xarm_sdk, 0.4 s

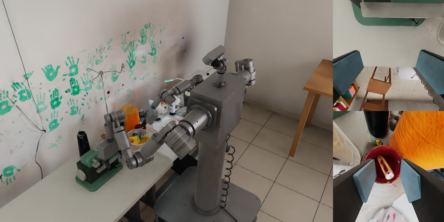R 528 9 122, 42 29 -86, 75 -65 15, 36. L 384 424 172, -3 2 -100, 3 -100 -2, 82. Camera -546 1206 1314, 49 -67 -56, -81 -59 0
right.set_servo_cartesian([528.0, 8.7, 122.2, 169.9, -29.4, 54.1])
right.set_gripper_position(375)
left.set_servo_cartesian([384.3, 423.5, 172.5, -179.0, 1.5, 1.6])
left.set_gripper_position(850)

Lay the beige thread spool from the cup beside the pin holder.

right.set_servo_cartesian([536.0, 12.0, 111.4, 170.0, -29.3, 54.1])
right.set_gripper_position(357)
left.set_servo_cartesian([385.3, 421.5, 173.2, -179.0, 1.4, 1.6])
